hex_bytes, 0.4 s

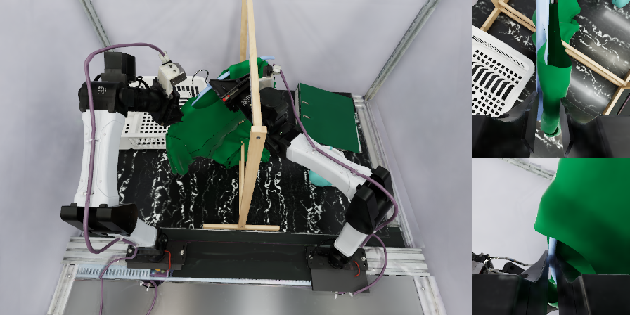R -50 508 528, -57 -12 81, 23 92 30, 7. L -150 559 462, 69 57 44, 56 -3 -83, 25. Camera 918, 1 87 50, 100 -2 0

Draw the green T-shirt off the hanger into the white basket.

79081B7FB7F8803818FFF8307FA825800800800FE5
